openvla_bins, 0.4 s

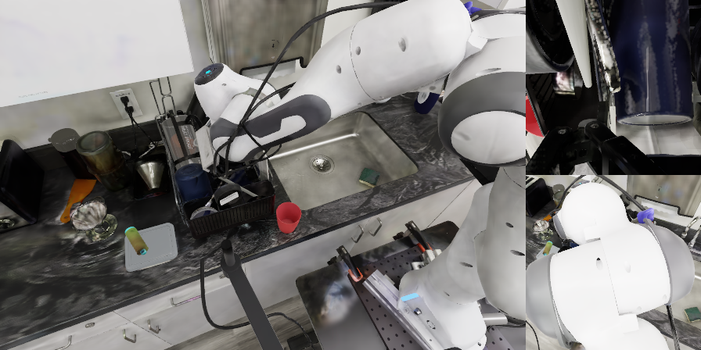R -33 -15 834, 22 56 80, -27 -75 60, 73. Camera 810, 0 -63 -78

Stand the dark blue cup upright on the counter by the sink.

128 128 128 128 128 128 215
